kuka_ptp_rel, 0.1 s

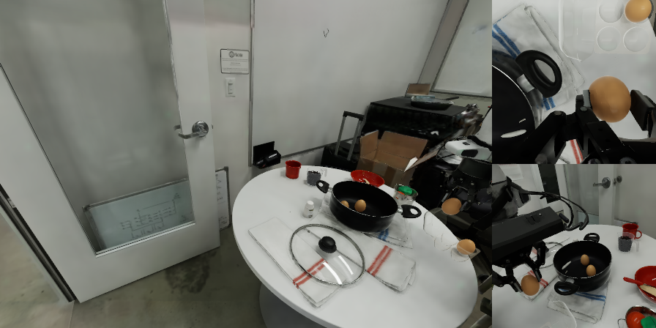R joints -38 19 9 -155 -24 174 -85, 361 -149 205, 2 -1 -100, -98 18 -2, 40. Camera 346 692 602, 71 -52 -47, -58 -81 2

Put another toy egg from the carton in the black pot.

PTP_REL {A1 0.95, A2 0.94, A3 0.53, A4 2.00, A5 0.51, A6 -1.16, A7 0.81}
GRIP(0.0)
